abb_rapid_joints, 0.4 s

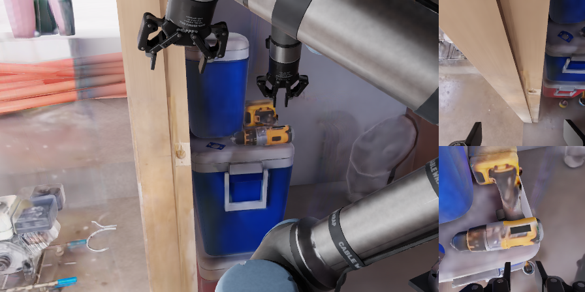R joints -47 -83 -107 -71 62 70, 522 -131 154, 42 -25 -87, -49 -87 1, 29. L joints -54 -43 -109 -88 73 44, 332 235 317, 56 3 -83, -18 -97 -16, 88. Camera -346 474 455, 84 -40 -38, -44 -90 -2
T_ROB_R: MoveAbsJ [-46.8,-82.8,-106.5,-71.4,61.9,69.7], vmax, fine, tool0;
T_ROB_R: g_MoveTo 29.1;
T_ROB_L: MoveAbsJ [-54.3,-43.4,-108.8,-87.9,72.6,43.7], vmax, fine, tool0;
T_ROB_L: g_MoveTo 87.6;

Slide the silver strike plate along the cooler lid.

T_ROB_R: MoveAbsJ [-44.6,-105.1,-94.3,-68.6,60.3,85.7], vmax, fine, tool0;
T_ROB_L: MoveAbsJ [-62.8,-39.8,-107.3,-87.8,75.5,42.4], vmax, fine, tool0;
